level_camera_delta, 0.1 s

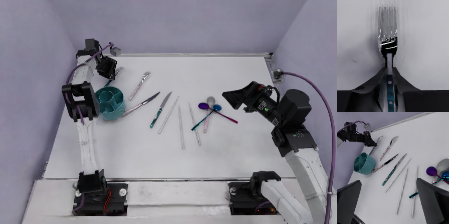R 232 569 397, -53 16 83, 73 60 34, 90. L -298 828 692, 32 84 45, 86 -5 -51, 12. Camera 857, 0 87 50, 100 0 0

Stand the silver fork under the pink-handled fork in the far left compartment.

R500500500 L508462503510503496488
